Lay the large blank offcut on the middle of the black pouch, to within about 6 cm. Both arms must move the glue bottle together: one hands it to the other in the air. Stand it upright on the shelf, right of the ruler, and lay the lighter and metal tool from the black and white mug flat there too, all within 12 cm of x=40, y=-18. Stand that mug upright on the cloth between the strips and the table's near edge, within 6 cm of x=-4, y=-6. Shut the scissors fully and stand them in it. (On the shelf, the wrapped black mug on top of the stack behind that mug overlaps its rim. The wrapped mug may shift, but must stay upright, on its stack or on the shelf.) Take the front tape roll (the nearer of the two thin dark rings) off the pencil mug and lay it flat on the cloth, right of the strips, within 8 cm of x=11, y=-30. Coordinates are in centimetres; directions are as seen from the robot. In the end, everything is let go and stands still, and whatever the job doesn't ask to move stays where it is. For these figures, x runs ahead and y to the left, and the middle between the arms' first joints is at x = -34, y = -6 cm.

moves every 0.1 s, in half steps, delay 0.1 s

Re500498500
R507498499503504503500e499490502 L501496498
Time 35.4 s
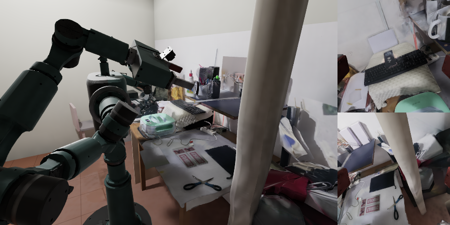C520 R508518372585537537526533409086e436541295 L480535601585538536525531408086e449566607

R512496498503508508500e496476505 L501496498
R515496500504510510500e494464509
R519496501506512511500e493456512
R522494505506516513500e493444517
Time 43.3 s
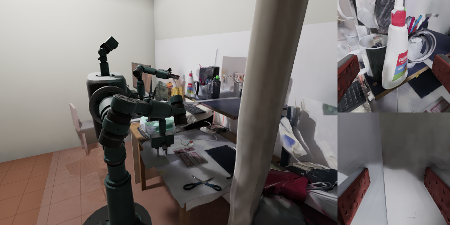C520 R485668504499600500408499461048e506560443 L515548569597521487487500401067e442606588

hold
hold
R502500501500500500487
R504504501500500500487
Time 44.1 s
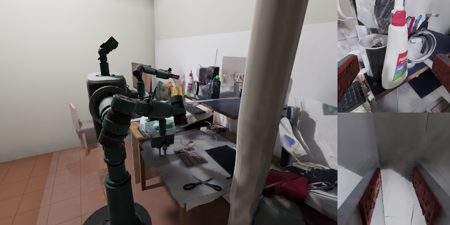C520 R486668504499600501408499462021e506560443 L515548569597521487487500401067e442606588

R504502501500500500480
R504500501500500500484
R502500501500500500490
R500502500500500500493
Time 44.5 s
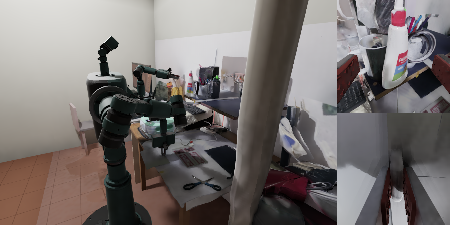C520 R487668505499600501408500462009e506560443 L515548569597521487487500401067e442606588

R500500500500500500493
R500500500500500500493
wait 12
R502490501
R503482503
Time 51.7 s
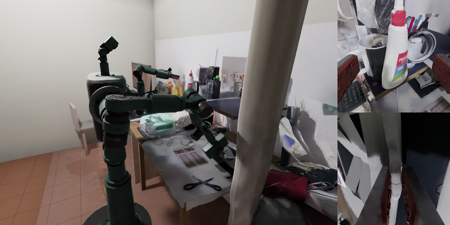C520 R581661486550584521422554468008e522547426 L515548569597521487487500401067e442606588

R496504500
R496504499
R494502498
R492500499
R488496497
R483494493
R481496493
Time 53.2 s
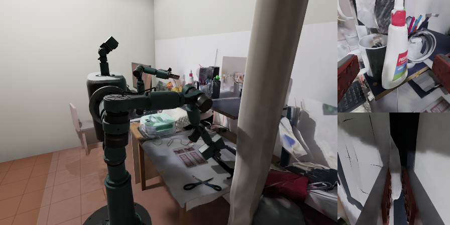C520 R575662483549585520421553468008e520543427 L515548569597521487487500401067e442606588

hold
hold
hold
hold
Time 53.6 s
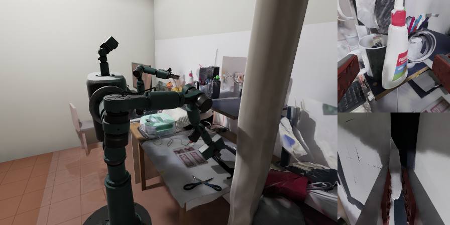C520 R575662483549585520421553468008e520543427 L515548569597521487487500401067e442606588

hold
hold
hold
hold
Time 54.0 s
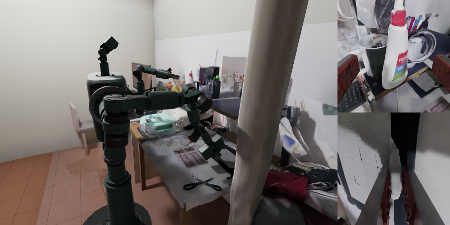C520 R575662483549585520421553468008e520543427 L515548569597521487487500401067e442606588

hold
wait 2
R500500500500500500519
R500500500500500500519
R500500500500500500510
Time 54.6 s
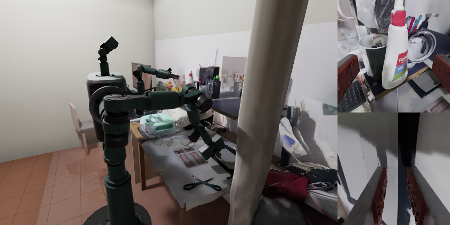C520 R575662483549585520421553468027e520543427 L515548569597521487487500401067e442606588

hold
hold
hold
R498490499
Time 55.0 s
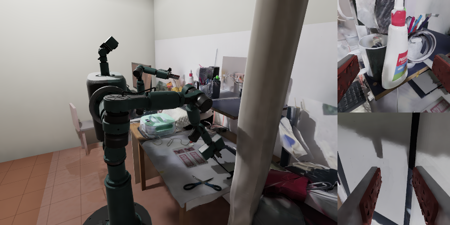C520 R575662483549585520421553468027e520542427 L515548569597521487487500401067e442606588

R494478498
R488456497497494497500
R483440493495488496500
R478440491487474490500
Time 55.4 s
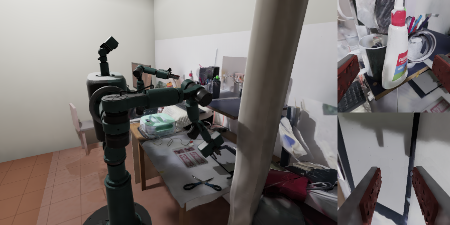C520 R572653483549585521424553464027e518534427 L515548569597521487487500401067e442606588

R472446489479458487500
R468452489476450484500
R466454488473446482500
R464456488471442482500 L505500498
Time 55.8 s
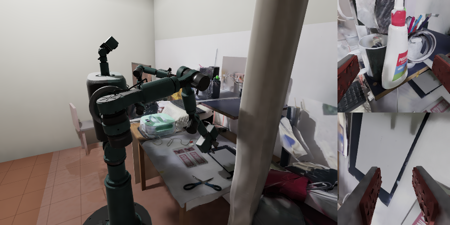C520 R565643480551583524449551431027e514521425 L515548569597521487487500401067e442606587

R466456488473442482500e487452480 L510500497
R467458487473442482500e485454479 L522502494
R467458487473444482500 L532506491
R464458488473442482500 L536506491
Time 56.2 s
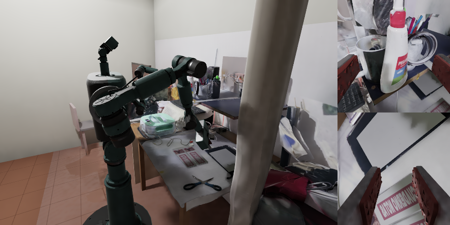C520 R557634477550582529493537407027e509511422 L519549567597521487487500401067e442606586

R466456488473442482500 L539506490
R467456487473444482500 L533506492
R466458488473444481500 L527506492
R470464490476450484500 L517504494
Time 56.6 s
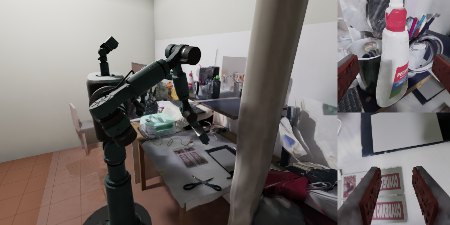C520 R549624475548581534539514409027e502501419 L527550565597521487487500401067e443606584

R474468490479458487500 L512502498
R483478493487472490500 L505500498
R491488496491484494500 L501500498
R496494499496492499500
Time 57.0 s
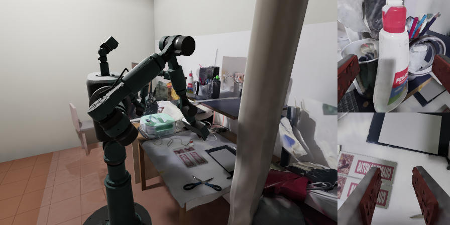C520 R544620473545582535560501420027e498496417 L528550565597521487487500401067e443607584

hold
hold
hold
hold
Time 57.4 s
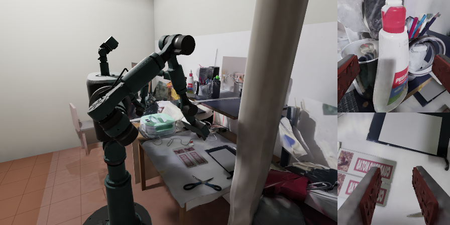C520 R545619473545582535560501420027e498495416 L528550565597521487487500401067e443607583

hold
L506500500
L511502500
L524506499
L536508495
L535508495
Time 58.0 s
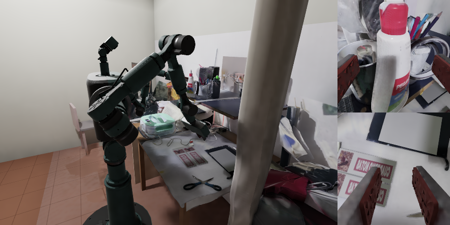C520 R545619473545582535560501420027e498495416 L533552564597521487486500401067e444607583

L532506496
L522504498
L513502499
L506502500502500501460
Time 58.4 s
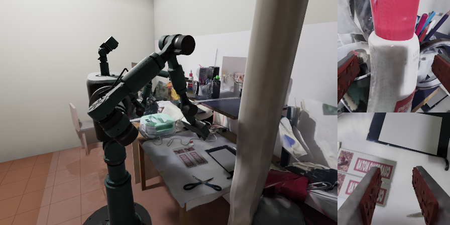C520 R545619473545582535560501420027e498495416 L538553564597521487486499401067e444606582

L502500501500500500460
L500500500500500500460
L500502500500500500461
L500500500500500500461
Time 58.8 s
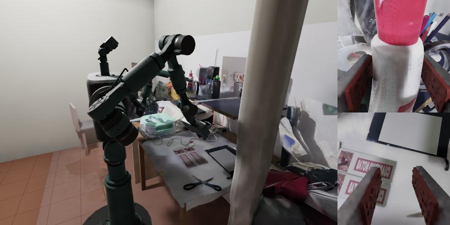C520 R545619473545582535560501420027e498495416 L539553564597521487487500401040e444606582

L500500500500500500461
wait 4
R494488504503492497500 L500494500
R491476507506486496500 L500488500
R482452512512470492500 L484482498
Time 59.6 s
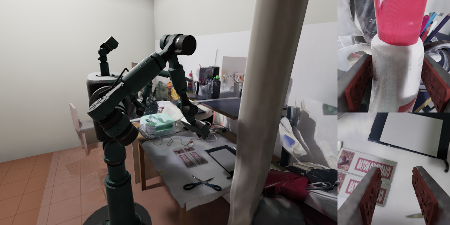C520 R544617473545581539565501424027e501494409 L539553564597522487487500401040e445606582

R473430519518456488500 L469478496
R469420522520454487500 L450482491500502500490
R469416522522454487500 L433490484500504500490
R470416527528462485500 L453492462500518500490
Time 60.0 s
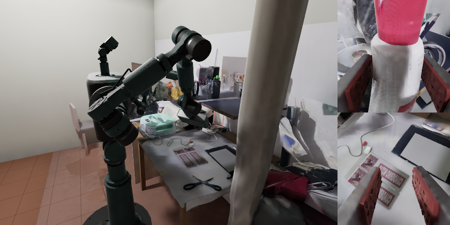C520 R537600478534569564588502452027e511494388 L528549562596522485485500401040e446604583

R471416529530468484500 L477494445500530500490
R469414533535476484515 L496492429500542500490
R471412540542484482515 L510492418500550500490
R469412546548494483519 L515494415498552499490
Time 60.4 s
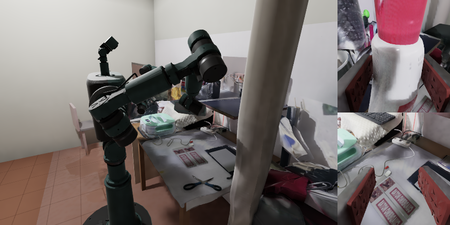C520 R530581486527544586596500470042e520501372 L527548546587523457456500410040e446602584

R470412548552500484514 L515492415498552499490
R471424544546500486515e538552535 L515492415497552501490
R474434539541500489511e535552542 L515492415497552501490
R482456527526502493507 L510490426500544500490
